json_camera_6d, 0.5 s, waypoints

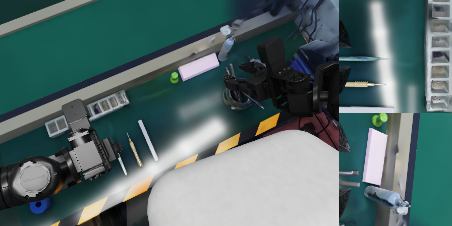R 196 -125 760, -35 -36 86, 84 -53 12, 52. L -176 115 737, -6 11 99, 91 -41 10, 26. Camera 846, 0 -23 -97
{"right": {"position": [0.196, -0.125, 0.760], "rotation": [-0.413, -0.769, -0.487, 0.840, -0.528, 0.122], "gripper": 0.052}, "left": {"position": [-0.176, 0.115, 0.737], "rotation": [-0.414, -0.907, 0.078, 0.908, -0.406, 0.098], "gripper": 0.026}}

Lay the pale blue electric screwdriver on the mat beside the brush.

{"right": {"position": [0.262, -0.104, 0.808], "rotation": [-0.627, -0.756, -0.187, 0.767, -0.642, 0.022], "gripper": 0.052}, "left": {"position": [-0.177, 0.115, 0.737], "rotation": [-0.414, -0.907, 0.076, 0.909, -0.406, 0.098], "gripper": 0.027}}
